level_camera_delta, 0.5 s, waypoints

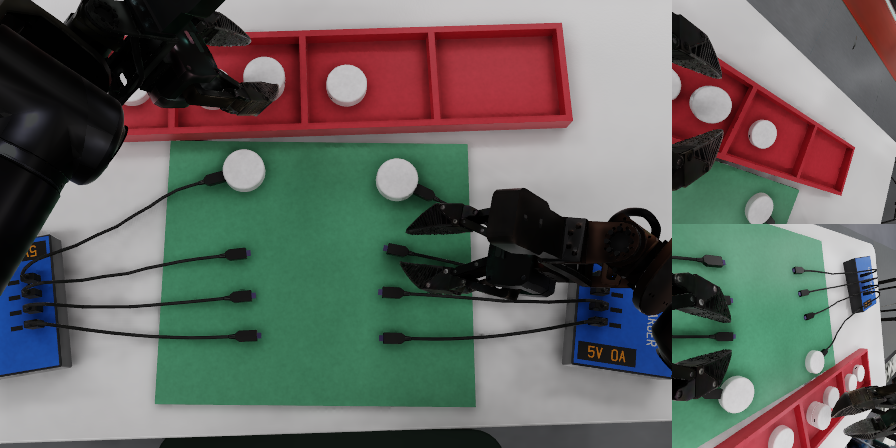R 92 799 148, -72 68 16, 21 0 98, 33. L -81 774 355, 54 78 31, 50 0 -87, 60. Camera 842, 1 98 21, 100 -1 0

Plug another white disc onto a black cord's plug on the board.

R495523501500501501499 L500524499500500500501
